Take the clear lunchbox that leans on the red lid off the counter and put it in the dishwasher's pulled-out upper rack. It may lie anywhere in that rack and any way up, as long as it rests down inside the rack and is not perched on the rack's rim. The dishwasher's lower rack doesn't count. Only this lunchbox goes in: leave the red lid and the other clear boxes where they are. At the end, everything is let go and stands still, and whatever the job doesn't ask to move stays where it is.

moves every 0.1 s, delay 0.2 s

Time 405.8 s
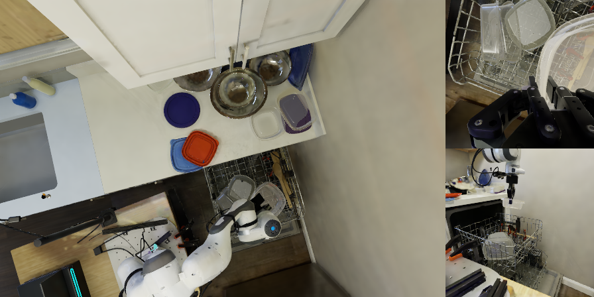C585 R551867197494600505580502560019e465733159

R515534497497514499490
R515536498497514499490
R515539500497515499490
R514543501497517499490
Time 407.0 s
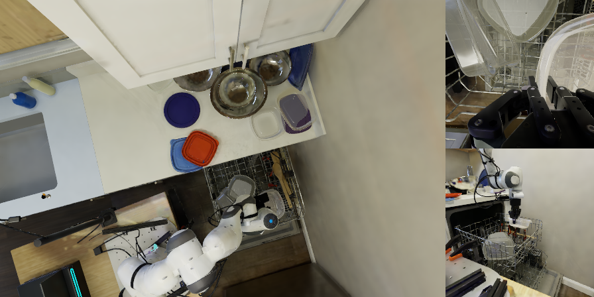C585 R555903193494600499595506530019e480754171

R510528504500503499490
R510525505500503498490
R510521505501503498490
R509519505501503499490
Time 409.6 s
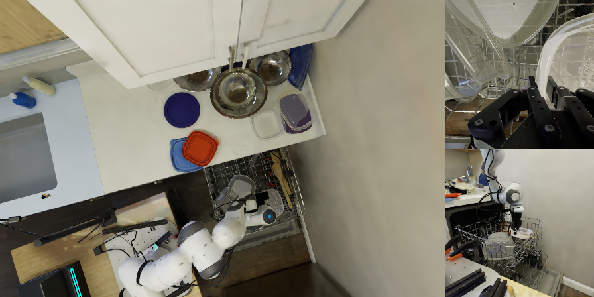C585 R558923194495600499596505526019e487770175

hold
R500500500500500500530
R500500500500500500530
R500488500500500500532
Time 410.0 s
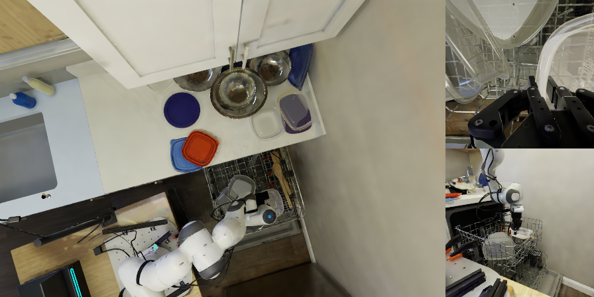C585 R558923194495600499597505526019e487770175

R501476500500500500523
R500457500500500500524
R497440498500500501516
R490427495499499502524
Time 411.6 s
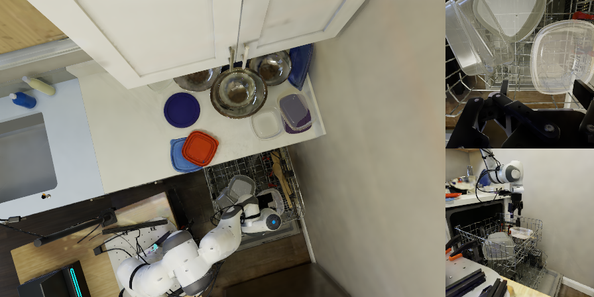C585 R557891194496600500597504526088e475748170

R498497499
hold
R501502499
R502502500
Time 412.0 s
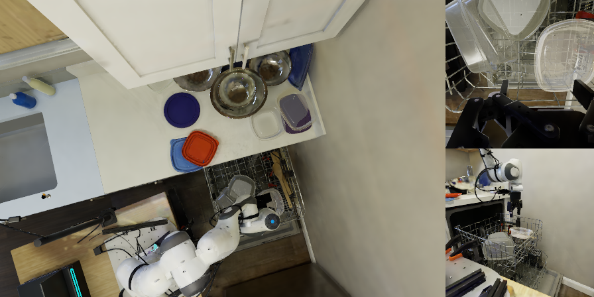C585 R556890193495600499596505526088e474746170

R502502501
R502502501
R502502501
R502502501
R502502501
R502502501
R502502501
R502502501
R502502501
R502502501
R502501501
R502501501
R502500501
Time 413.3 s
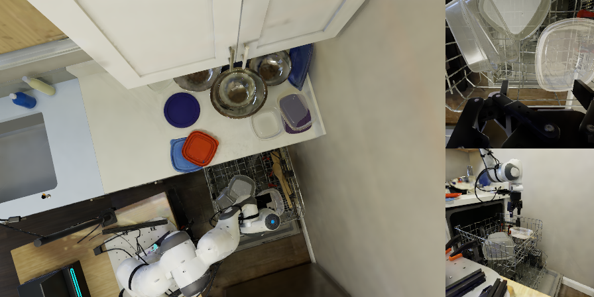C585 R556890193495600499596505526088e474746170

hold
hold
hold
hold
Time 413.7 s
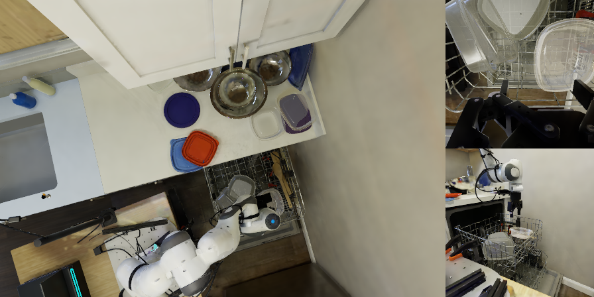C585 R556890193495600499596505526088e474747170

hold
hold
hold
hold
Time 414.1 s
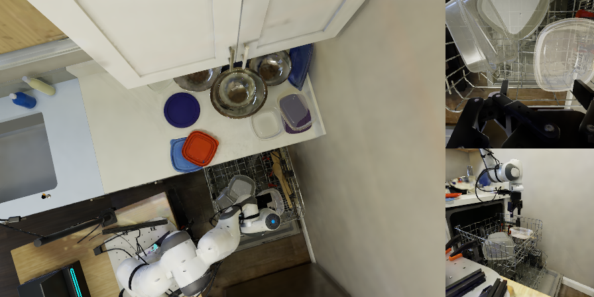C585 R556890193495600499596505526088e474747170

hold
hold
hold
hold
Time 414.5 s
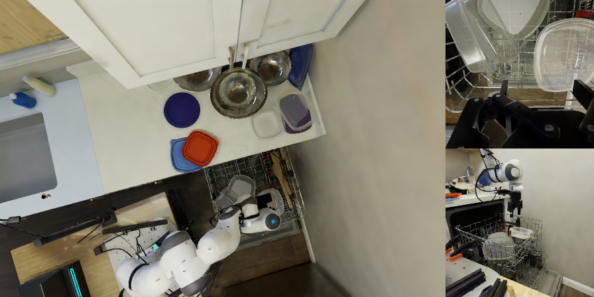C585 R556890193495600499596505526088e474747170

hold
hold
hold
hold
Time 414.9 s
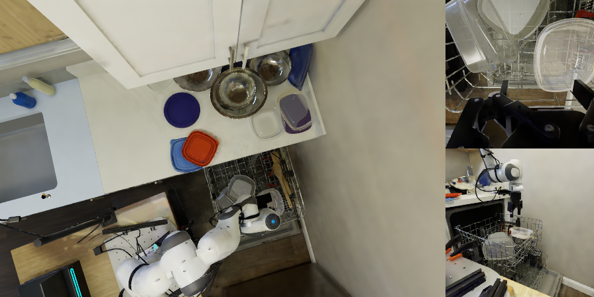C585 R556890193495600499596505526088e474747170

done
